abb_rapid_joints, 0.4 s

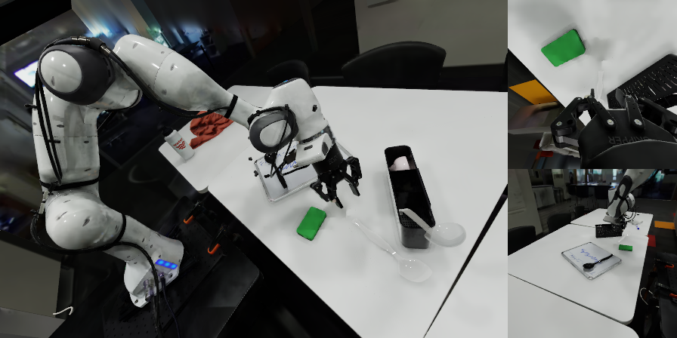R joints 6 44 -42 -113 8 150 74, 490 -409 111, -12 -35 -93, 94 -33 0, 53. Camera 217 -627 620, 29 72 -63, 65 -63 -42
MoveAbsJ [6.4,43.5,-42.2,-113.3,8.5,150.5,74.2], vmax, fine, tool0;
g_MoveTo 53.0;

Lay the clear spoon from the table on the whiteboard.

MoveAbsJ [1.3,50.4,-40.5,-108.7,8.5,153.9,73.9], vmax, fine, tool0;
g_MoveTo 53.1;
